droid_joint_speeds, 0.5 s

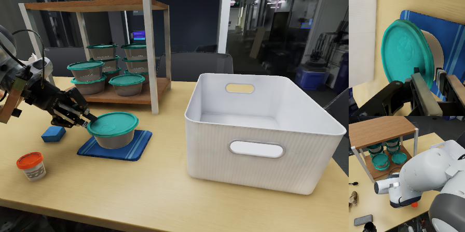R joints 28 6 19 -141 -62 116 54, 412 182 74, 46 -62 -63, -39 50 -77, 28. Camera 174 -316 338, 71 54 -46, 59 -80 -2

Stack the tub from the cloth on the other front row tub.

[-0.01, 0.00, 0.01, 0.00, 0.00, 0.00, 0.00, 1.00]
